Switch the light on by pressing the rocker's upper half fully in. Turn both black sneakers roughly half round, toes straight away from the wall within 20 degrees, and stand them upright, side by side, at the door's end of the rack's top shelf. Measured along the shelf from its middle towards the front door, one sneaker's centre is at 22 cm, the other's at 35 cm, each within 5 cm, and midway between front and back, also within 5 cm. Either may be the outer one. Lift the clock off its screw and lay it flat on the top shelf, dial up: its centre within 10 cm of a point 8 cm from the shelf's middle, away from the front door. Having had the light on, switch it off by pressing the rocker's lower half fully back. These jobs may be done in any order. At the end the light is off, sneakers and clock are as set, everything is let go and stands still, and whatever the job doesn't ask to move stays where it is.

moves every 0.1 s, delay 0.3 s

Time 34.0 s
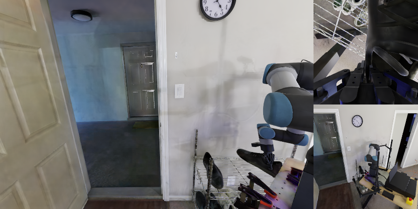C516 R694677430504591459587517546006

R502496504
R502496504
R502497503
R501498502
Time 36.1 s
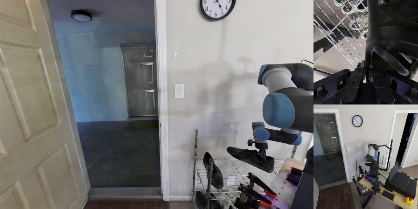C516 R693680441510595472563515576006

R483515520505469503494
R482514521505468502494
R481514520505467502494
R480513521505466501494
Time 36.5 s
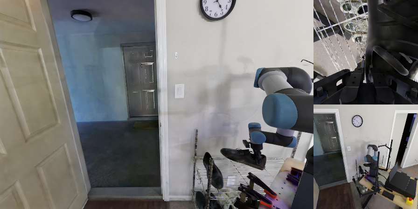C516 R688684450515598485528511595006

R479512520505466500494
R478511520505466499494
R477511519505466499494
R477510518504465497494
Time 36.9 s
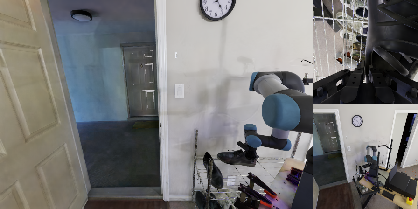C516 R682687459518598499486504599006

R477509517504466496494
R476508515504466495494
R476508514504468495494
R476507512504469494494
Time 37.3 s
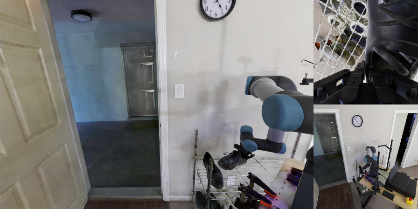C516 R676689466519597511451500587006

R476506511504470493494
R477505509503471493494
R478505508503473493494
R480505507503476493494
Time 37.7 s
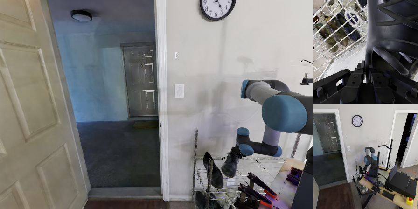C516 R667690473520594526418501557006

R480505505503478493494
R482504504502481494494
R484504502502483495494
R487504501502486495494
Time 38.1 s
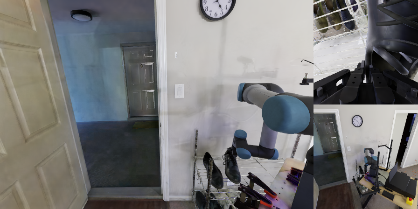C516 R661689477519591537405508529006

R489504500501488496494
R491504499500491497494
R494505498500495499494
R496505497
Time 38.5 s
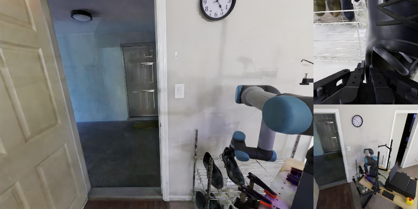C516 R656689480518589543402515511006

R497505496
R498505496
R498505496
R499504497
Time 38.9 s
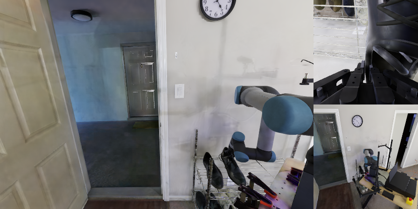C516 R655689480517588544402516507006

R499502498
hold
hold
hold
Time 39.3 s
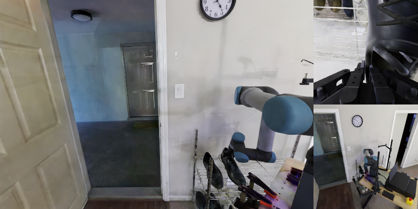C516 R655690479517588544401516507006

R500512500
R500534500
R500543499
R500529499
R500509499
hold
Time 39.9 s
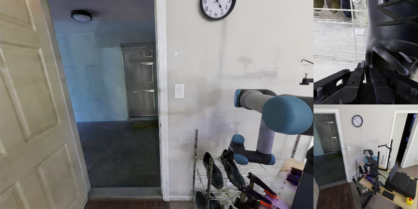C516 R654699479517588544401516507006

hold
hold
R500501499499500500539
R500501499499500500539
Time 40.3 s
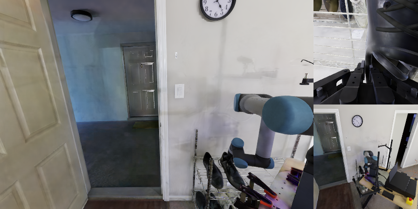C516 R654701479517588544401516507006

R500501499500500500539
R500500500500500500527
R500500500500500500514
hold
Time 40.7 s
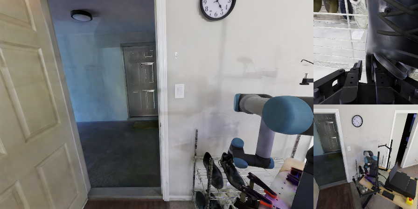C516 R654702479517588544401515507031

R501498501
R501498501
R501499501
R501499502
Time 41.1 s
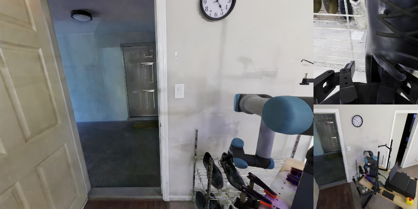C516 R654702479517588543401515507045

R501499502
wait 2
R499487498
R498475495
R495458491
R494451489
R493443487
R493441487
R494461492
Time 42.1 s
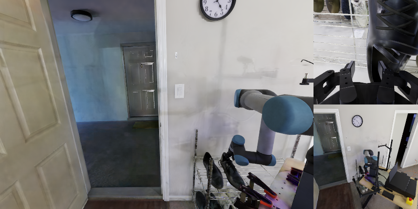C516 R653690476517589543401515507045

R497483497
hold
hold
R498501499
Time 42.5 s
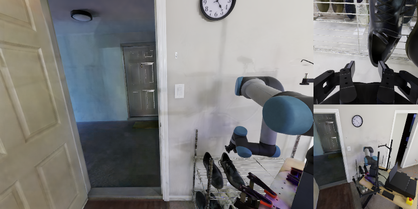C516 R652675473517588544401516507045

R498501499
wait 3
R485483498501505504540
R471464496503510508540
R457450498504514512539
R456450502505514512527
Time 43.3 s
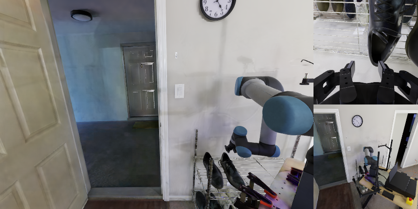C516 R650674473517588544401515508046

R453453506505514512514
R453454507505514511500
R452454508505514512500
R452454509505514512500
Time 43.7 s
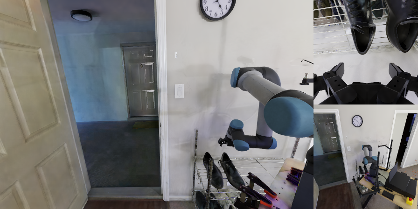C516 R635657472512588546403499526085

R451454511505514512500
R451455512504514512500
R452455512504514512500
R453455512504513512500
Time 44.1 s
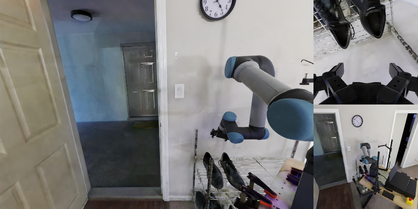C516 R617641476507586550411484542085

R453454513505513511500
R453453513505514511500
R453452514505514512500
R455451514505514512500
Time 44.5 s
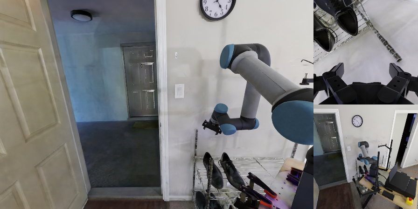C516 R600626480503585553422469555085

R456450514505514512500
R457449514505514512500
R458448514504514512500
R459447514504514512500
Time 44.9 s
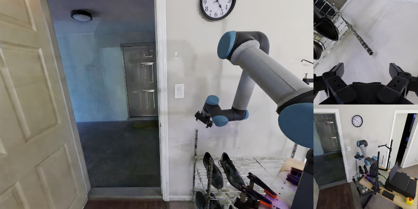C516 R584610485501582558439455565085

R460445513505514512500
R461444513505514512500
R463443513505514512500
R464442513505514512500
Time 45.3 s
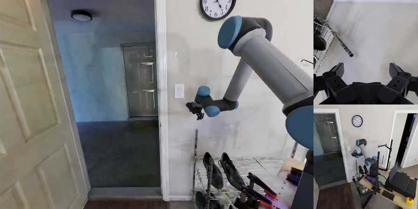C516 R571594489500579561456445571085

R467440511505514512500
R468439510505514512500
R471438510505514512500
R472437510505514511500
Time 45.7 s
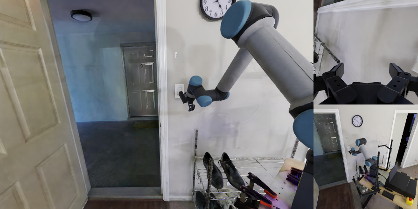C516 R556573494500575567480435573085

R483457506503509507500
R493478502501504503500
R500496500
R500496501
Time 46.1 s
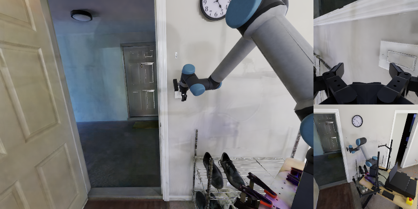C516 R547553497502571570501430571085

R500496501
R501497500
R501498500
hold
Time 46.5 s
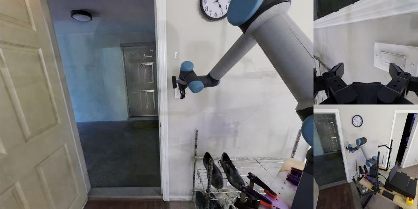C516 R547553497502571570502430571085

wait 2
R501503514
R504510539
R505514549
R505512532
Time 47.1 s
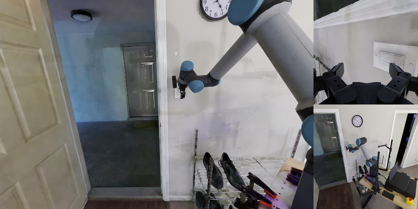C516 R547552498502571570502430571085

R502507510
R501505500
R500505500
R500505500
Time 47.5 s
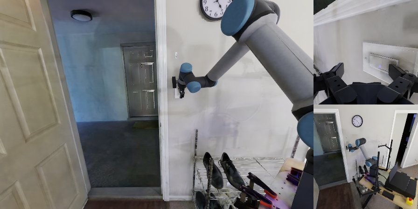C516 R548554510502571571502429571085

R500505500
R500504500
R500503500
hold
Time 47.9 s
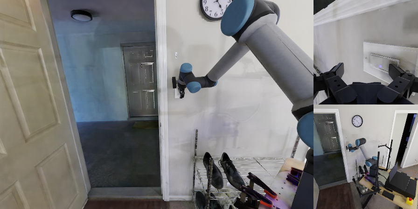C516 R548555510502571570502430571085

hold
hold
hold
hold
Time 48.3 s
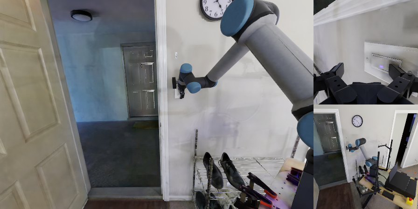C516 R548556510502571570502430571085

R500511489
R499532467
R500540457
R499526470
R499507490
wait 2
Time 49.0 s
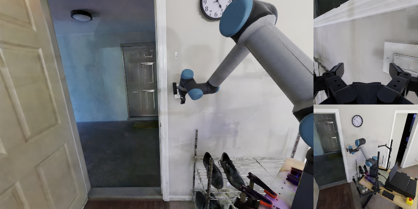C516 R549566499502571570502430571085

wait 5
R500500512
R500499533
R501499542
R502499529
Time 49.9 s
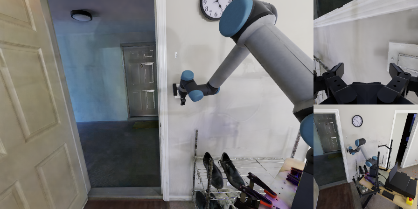C516 R548566499502571570502430571085

R502501510
R501500502
R501500501
hold
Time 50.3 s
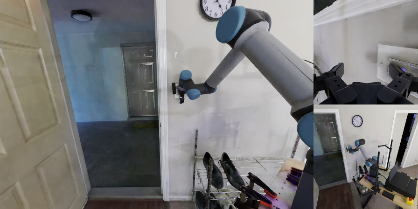C516 R548566510502571570502430571085

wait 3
R505485484503500500460
R508470467505500500460
R514456456512500500462
R516452458517500500477
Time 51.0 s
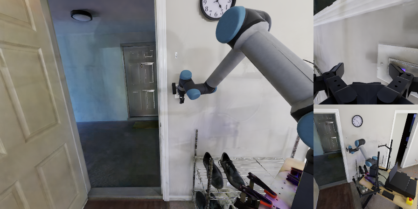C516 R549565509502571570502430571084

R520449463521500500493
R522447465521500500500
R526446470522499500500
R528446472522499500500
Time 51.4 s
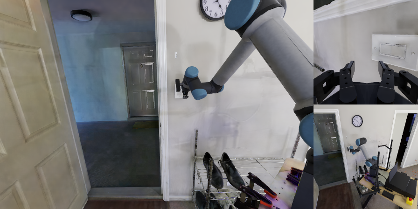C516 R555550494503557582501418557045

R531444478521499500500
R532443481521500500500
R534443486521500500500
R534444488521500500500
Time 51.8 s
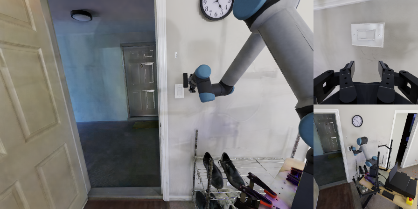C516 R564532484502533594501406533045

R535443492521500500500
R535442494521500500500
R535442498521500500500
R534442499521499500500
